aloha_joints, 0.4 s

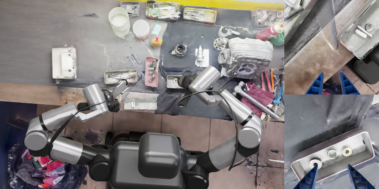R joints 50 -147 -72 -103 56 -73 -21, 375 -161 95, 3 10 -99, 32 94 11, 45. L joints 63 126 94 -131 -60 -76 -110, 260 187 96, 6 -16 -99, -66 -74 8, 24. Camera 246 44 1403, 4 0 -100, 8 -100 0
[1.098, 2.194, 1.648, -2.288, -1.041, -1.326, -1.920, 0.24, 0.866, -2.572, -1.252, -1.805, 0.977, -1.275, -0.371, 0.44]

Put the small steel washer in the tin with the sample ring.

[0.948, 2.697, 1.533, -2.143, -1.051, -1.270, -2.613, 0.23, 0.795, -2.234, -1.189, -1.952, 0.942, -1.267, -0.030, 0.45]
